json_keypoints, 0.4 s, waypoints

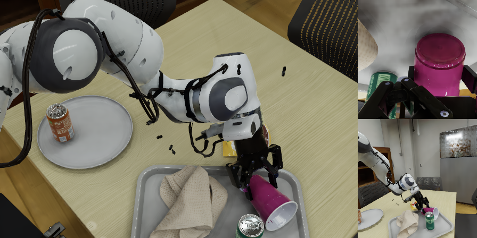R 610 -197 48, -23 -55 -81, 93 -37 -1, 66. Camera 53 -414 977, 49 42 -76, 65 -76 0
{"arm": {"points": [637.4, -131.3, 144.4, 569.8, -180.9, 48.3, 650.0, -212.9, 47.2]}}

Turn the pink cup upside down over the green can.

{"arm": {"points": [637.6, -131.6, 200.7, 570.2, -181.1, 104.6, 650.1, -212.9, 103.4]}}
